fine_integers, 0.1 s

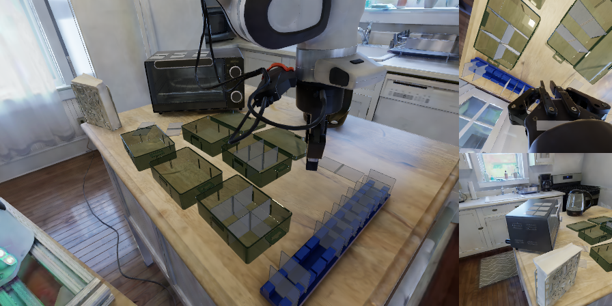R 433 -488 101, 1 -5 -100, 97 26 -1, 22. Camera 9 -560 384, 71 45 -54, 52 -85 -4
43267,-48750,10087,18884,24631,-544,2185

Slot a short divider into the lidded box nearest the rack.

42246,-52766,9814,21871,22299,-59,2194
